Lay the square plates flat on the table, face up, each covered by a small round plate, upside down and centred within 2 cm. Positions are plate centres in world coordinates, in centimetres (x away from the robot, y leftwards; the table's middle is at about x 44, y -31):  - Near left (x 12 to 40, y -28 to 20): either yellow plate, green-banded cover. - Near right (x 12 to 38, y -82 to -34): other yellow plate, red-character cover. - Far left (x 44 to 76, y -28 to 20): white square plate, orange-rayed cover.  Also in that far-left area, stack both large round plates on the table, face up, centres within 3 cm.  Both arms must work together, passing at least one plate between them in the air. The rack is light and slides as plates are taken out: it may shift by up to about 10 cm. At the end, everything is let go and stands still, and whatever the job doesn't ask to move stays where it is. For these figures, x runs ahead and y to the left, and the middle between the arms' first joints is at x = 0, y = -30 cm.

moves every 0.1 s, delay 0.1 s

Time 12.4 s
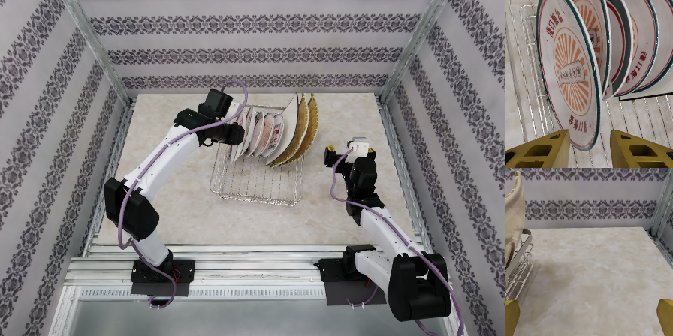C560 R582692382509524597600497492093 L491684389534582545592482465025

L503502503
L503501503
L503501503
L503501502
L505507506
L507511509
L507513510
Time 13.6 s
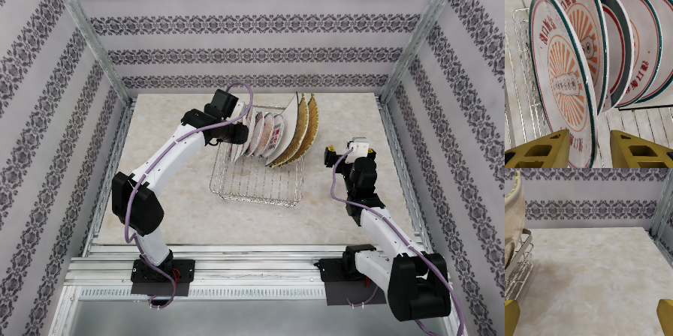C560 R582692382509524597600497492093 L494687393534582547592481465025

L500518505
L499516503
L499512502
L499510501
L499509501
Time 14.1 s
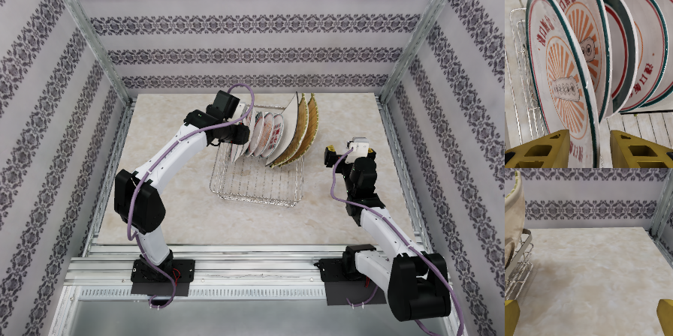C560 R582692382509524597600497492093 L495689394534582547592481465025

L499510500
L498510500
L498509500
L499505500
hold
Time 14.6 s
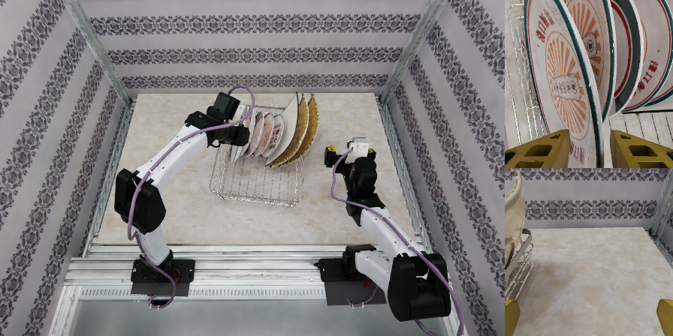C560 R582692382509524597600497492093 L494692394534582546592482465025

hold
hold
hold
L500500498500501499491
L499498498500501497491
L498496497500501495479
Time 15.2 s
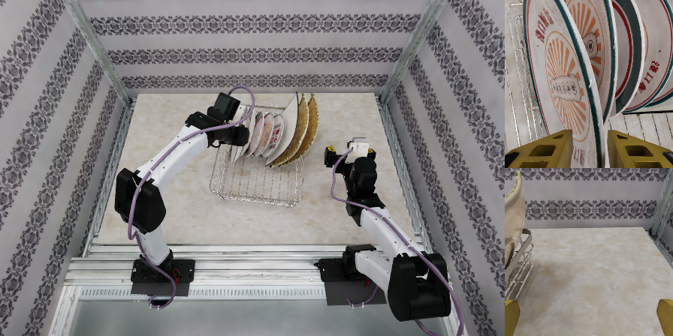C560 R582692382509524597600497492093 L494693394534582545592482465016

L497491497501502492484
L496482497503501493500
L496476495504501495500
L502458492507502497500
L505439489511503497496
